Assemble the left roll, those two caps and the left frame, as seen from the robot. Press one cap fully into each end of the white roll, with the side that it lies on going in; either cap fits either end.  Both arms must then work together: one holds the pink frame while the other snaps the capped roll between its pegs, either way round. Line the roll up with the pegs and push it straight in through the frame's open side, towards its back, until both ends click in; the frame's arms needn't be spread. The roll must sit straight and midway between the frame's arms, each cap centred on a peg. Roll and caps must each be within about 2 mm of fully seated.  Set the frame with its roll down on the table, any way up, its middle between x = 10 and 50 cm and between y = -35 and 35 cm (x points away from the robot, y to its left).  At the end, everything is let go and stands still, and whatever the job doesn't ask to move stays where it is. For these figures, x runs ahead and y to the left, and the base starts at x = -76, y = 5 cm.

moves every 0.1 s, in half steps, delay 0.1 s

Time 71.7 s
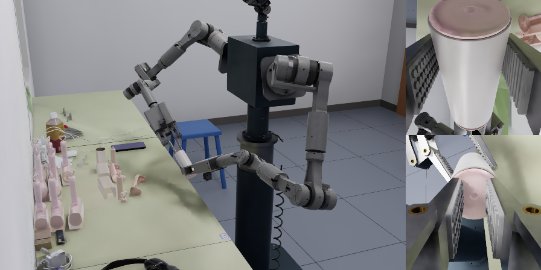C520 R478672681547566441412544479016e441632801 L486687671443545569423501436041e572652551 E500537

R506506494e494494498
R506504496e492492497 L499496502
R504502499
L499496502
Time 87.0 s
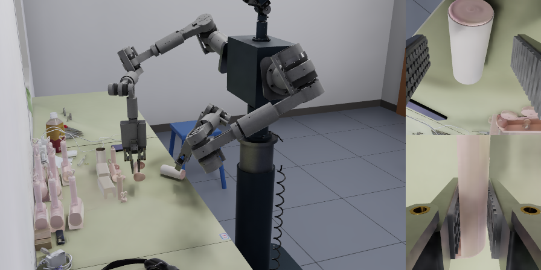C520 R435694684500600501401500485014e428606755 L479693696468584544454527415056e499626586 E500537

R500492500500484500500 L505494479514494496500
R500494500500484500500e499504502 L506496477515494494500
R500492500500480500500e499502502 L507492475519494494500
R501492498500480500500 L507492473518494496500
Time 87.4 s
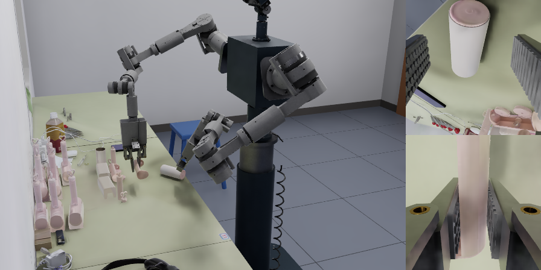C520 R435692684500600501404500471014e427605755 L481691691469578554459540418056e505630574 E500537

R498492499500486500500 L505496479514494496500
R500492500500484500500 L506496477515494494500
R500492500500480500500 L508492475519494494500
R498490499500480500500 L507492473519492494500e564528448
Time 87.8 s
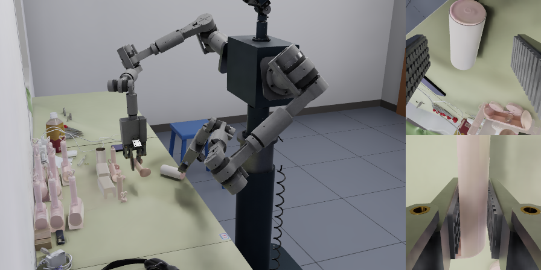C520 R435690684500600501409500458014e427604755 L482689687469572562463551422056e514634562 E500537

R498492499500484500500 L506496477514494496500e555524462
R500494500500484500500 L508498477515494494500
R500492500500480500500 L507494475517492493500
R500490500498480499500 L507492473518492496500
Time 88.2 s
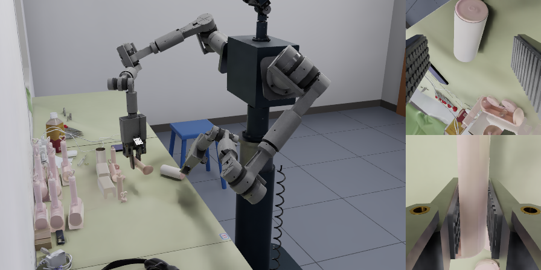C520 R435689684500600501416500446015e426602755 L484687682468564570469562428056e525638553 E500537

R500494500500486500500 L508496477514494496500
R498494499500484500500 L506496477515494494500
R501492498500480500500 L506492477519494494500
R500490500500480500500 L507494473519494494500
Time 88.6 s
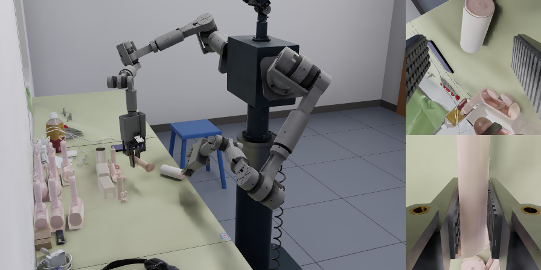C520 R434687684500600501424501435015e426601755 L485684678467555576474573436056e536639545 E500537

R501492498500484500500 L506496477514494496500
R501494498500484500500 L506496477512494496500
R503492499500480500500 L508492475516494495500
R503492499500480500500 L507492473519494494500
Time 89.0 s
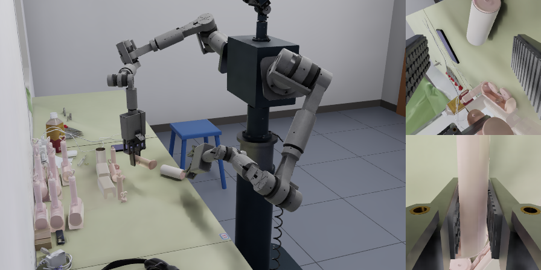C520 R435685683500600501434501425015e425599755 L486682674465546581479581445056e546639539 E500537

R503494497500484500500 L505496479515494494500
R508496494500484500500 L503496478516494497500
R514496490500478500500e505506491 L504492476521494494500
R514494490500476500500 L501494471520492492500
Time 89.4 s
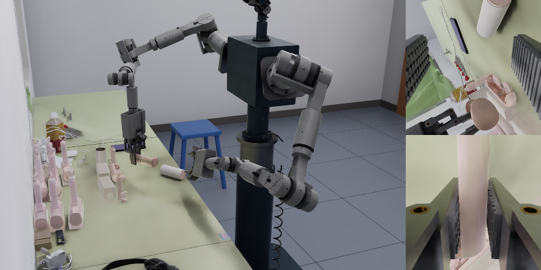C520 R436684683500600501446501416015e425598754 L488679669463536586484588456056e555639535 E500537

R511498493498486499500 L499498483512494496500
R513498492500486500500 L493500485514494496500
R520496490500478500500 L485492482521494494500
R522496486500476500500 L482496479521492494500
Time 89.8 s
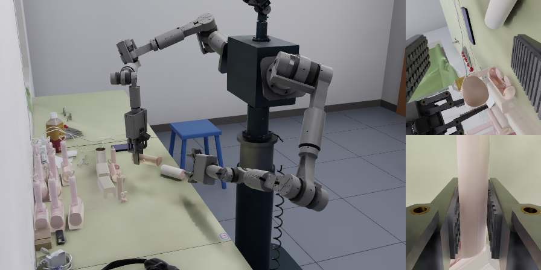C520 R439683681500600501458501409015e426598752 L486678665460526588489594468056e561638534 E500537

R519498487500478500500 L481498483519492494500
R520498486500480500500 L477498486517494493500
R519498487500480500500 L475498487518494496500
R516498491500484500500 L480500489514496496500
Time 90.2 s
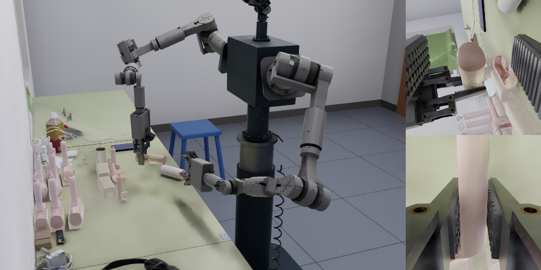C520 R443682678500600501474501403014e427598749 L481676661456514589495598482056e562639534 E500537

R513498492500484500500 L482500490514496496500
R517496489500480500500 L479496488518494496500e505516516
R519496487500480500500 L477498488519494494500e506518519
R517498489500484500500 L480498489514494496500
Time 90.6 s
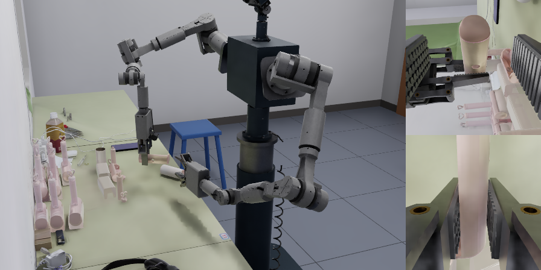C520 R446682676500600501488501401014e428597746 L477676658453504588499600495056e561640536 E500537

R518498489500482500500 L491500495505498498500
R522496486500476500500
R522496486500476500500
R521496488500478500500
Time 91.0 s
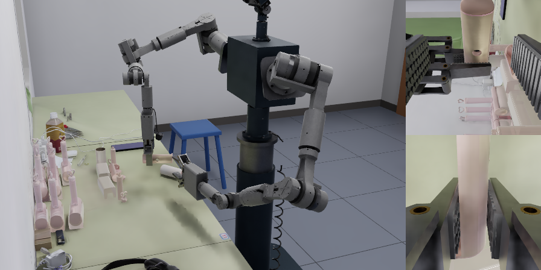C520 R450681674500600501504501400014e430596743 L475675657452501588500600499056e561642538 E500537

R519498487500478500500
R517498487500480500500e508508488
R516498491500484500500e508508490
R516498491498486499500
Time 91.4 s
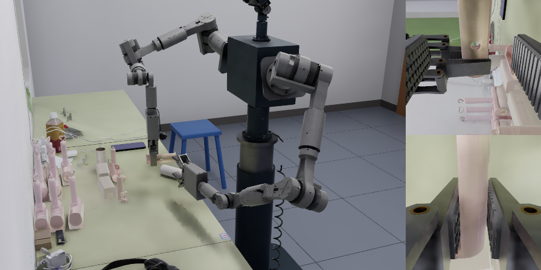C520 R454680672499600501519501402014e431596739 L475675657452501588500600499056e561642538 E500537

R513498492500486500500
R511498493500488500500
R511498493500490500500
R510498495500490500500
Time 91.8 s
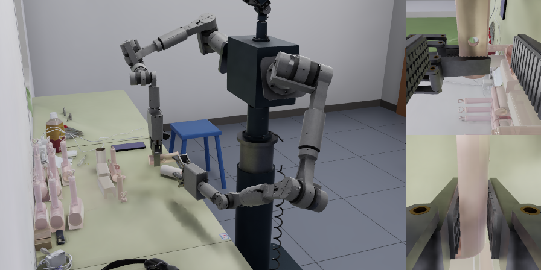C520 R457680670499600501528501404014e433596737 L475675657452501588500600499056e561642538 E500537

R508498494500490500500
R506500496500492500500
R508500496500494500500
R508500496500492500500
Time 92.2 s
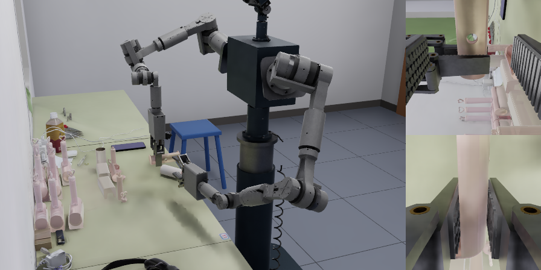C520 R459679669499600501535501406014e433596736 L475675657452501588500600499056e561642538 E500537

R508498494500490500500
R508498494500492500500
R508500494500492500500
R508500494500492500500
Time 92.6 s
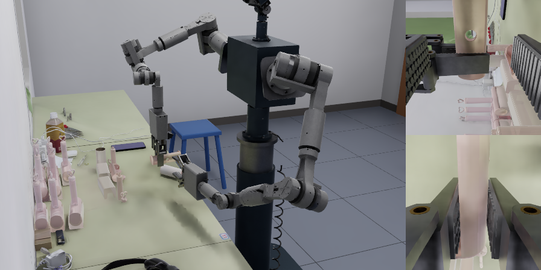C520 R460679668499600501541501409014e434596735 L475675657452501588500600499056e561642538 E500537

R508500494500492500500
R508498496500492500500
R506498496500492500500
R503500497
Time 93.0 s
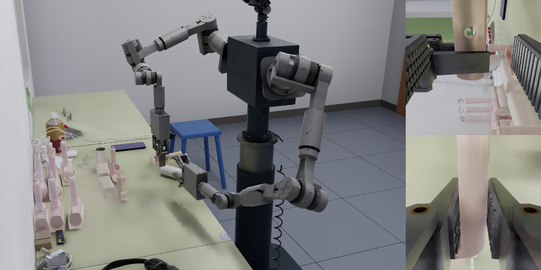C520 R462679667499600501546501411014e435595734 L475675657452501588500600499056e561642538 E500537

hold
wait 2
L496500511
L490500522
L487498525
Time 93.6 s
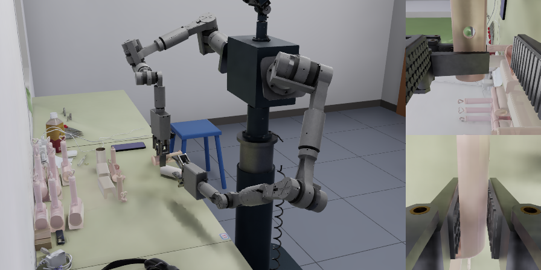C520 R462679667499600501547501412014e435595733 L475675659452501588500600499056e561642538 E500537

L490498524
L491500520
L492500518
L494500511
